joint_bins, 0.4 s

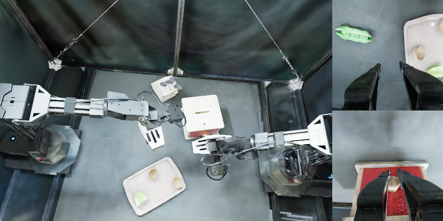R joints -2 3 37 -26 49 -87, 83 -149 54, 33 6 -94, -23 97 -2, 9. L joints 8 9 4 -2 71 -20, 45 64 158, -1 -10 -100, -88 -46 5, 28. Camera -199 5 940, 42 2 -91, 9 -100 2

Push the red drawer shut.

139 118 129 135 139 132 168 126 145 106 158 146 70 99
